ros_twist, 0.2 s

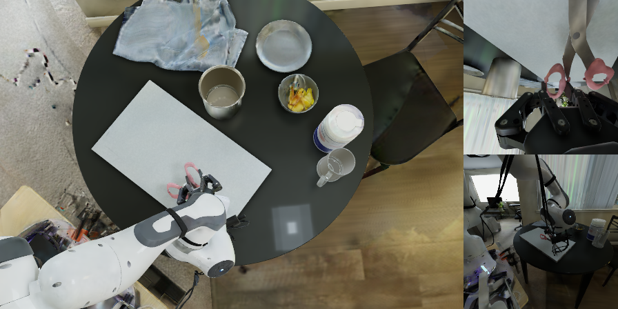R 513 -121 137, 41 67 -62, -89 43 -13, 39. Camera 455 -314 1327, 15 12 -98, 63 -78 0

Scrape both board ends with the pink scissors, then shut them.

twist: {linear: {x: 0.002, y: -0.001, z: -0.002}, angular: {x: 0.00, y: -0.02, z: -0.01}}
gripper: {position: 0.000}
